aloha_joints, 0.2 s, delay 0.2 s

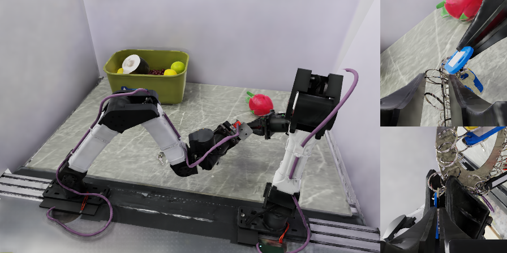R joints -14 92 48 -37 -70 31, 270 -201 144, 27 90 -35, -44 -21 -87, 3. L joints -76 130 64 75 -51 42, 265 -153 132, 90 -41 11, -29 -78 -56, 23. Camera -452 -143 705, 77 14 -62, 17 -98 0
[-1.327, 2.275, 1.125, 1.313, -0.892, 0.732, 0.27, -0.244, 1.613, 0.845, -0.641, -1.217, 0.548, 0.04]

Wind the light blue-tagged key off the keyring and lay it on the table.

[-1.334, 2.280, 1.134, 1.304, -0.923, 0.738, 0.14, -0.232, 1.599, 0.846, -0.591, -1.197, 0.667, 0.00]
